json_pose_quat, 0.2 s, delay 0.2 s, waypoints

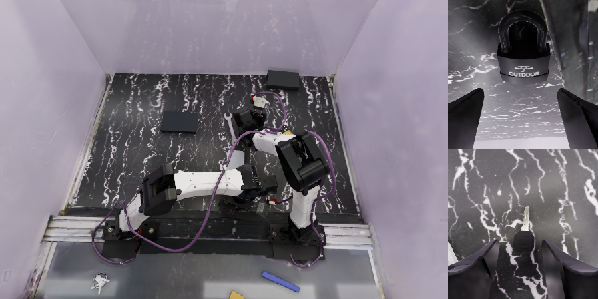R 449 -149 50, 82 -23 -53, -28 -96 -2, 47. L 120 -50 57, 7 11 -99, -94 34 -3, 80. Camera -130 -46 929, 46 1 -89, 2 -100 0
{"right": {"position": [0.449, -0.149, 0.050], "rotation": [0.058, 0.866, -0.130, 0.479], "gripper": 0.047}, "left": {"position": [0.120, -0.050, 0.057], "rotation": [0.058, -0.575, 0.816, 0.024], "gripper": 0.080}}

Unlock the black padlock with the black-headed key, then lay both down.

{"right": {"position": [0.451, -0.154, 0.040], "rotation": [0.088, 0.852, -0.154, 0.493], "gripper": 0.046}, "left": {"position": [0.116, -0.044, 0.056], "rotation": [0.057, -0.577, 0.814, 0.040]}}
